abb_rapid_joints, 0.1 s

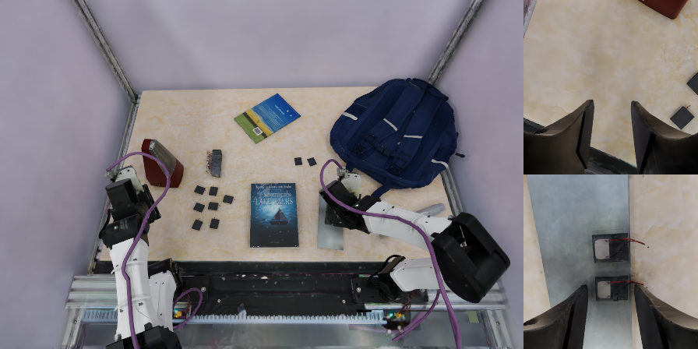R joints 39 75 32 -23 24 43, 217 -187 19, 52 -8 -85, -15 -99 0, 43. L joints 20 39 35 -42 -3 -3, 193 386 129, 62 29 -73, 42 -91 0, 36. Camera -156 21 970, 49 3 -87, 1 -100 -3
T_ROB_R: MoveAbsJ [39.3,75.1,31.5,-22.7,24.1,42.8], vmax, fine, tool0;
T_ROB_R: g_MoveTo 42.7;
T_ROB_L: MoveAbsJ [20.2,38.9,34.7,-41.7,-2.9,-3.1], vmax, fine, tool0;
T_ROB_L: g_MoveTo 35.7;

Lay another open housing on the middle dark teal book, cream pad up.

T_ROB_R: MoveAbsJ [39.2,76.7,31.4,-22.7,23.6,42.5], vmax, fine, tool0;
T_ROB_R: g_MoveTo 17.6;
T_ROB_L: g_MoveTo 36.3;
